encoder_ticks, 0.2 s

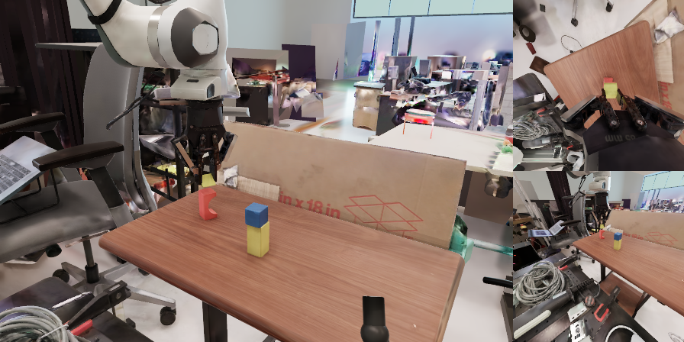R joints 28 28 -11 -108 8 134 123, 597 198 93, -2 2 -100, 94 -35 -3, 29. Camera 91 -318 369, 75 57 -34, 61 -80 0
2367,2366,1923,819,2140,3578,3446,29

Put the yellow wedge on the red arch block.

2381,2368,1913,821,2123,3581,3469,0
